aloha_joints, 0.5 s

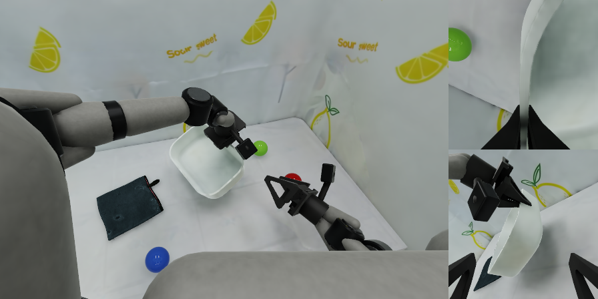R joints 37 62 -9 -141 66 -7 -14, 400 -76 160, 75 66 -1, 48 -56 -67, 89. L joints -55 35 -67 -96 -39 4 -62, 547 50 148, 28 -7 -96, -59 78 -23, 5. Torso joints 658. Base. Camera 61 59 626, 69 0 -72, 0 -100 0
[-0.960, 0.609, -1.177, -1.671, -0.676, 0.067, -1.090, 0.06, 0.647, 1.087, -0.160, -2.467, 1.148, -0.122, -0.242, 0.99, 0.658, 0.000, 0.000, 0.000]

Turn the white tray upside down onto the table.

[-0.922, 0.727, -1.139, -1.900, -0.663, 0.234, -0.814, 0.00, 0.647, 1.087, -0.160, -2.467, 1.148, -0.122, -0.242, 0.99, 0.658, 0.000, 0.000, 0.000]
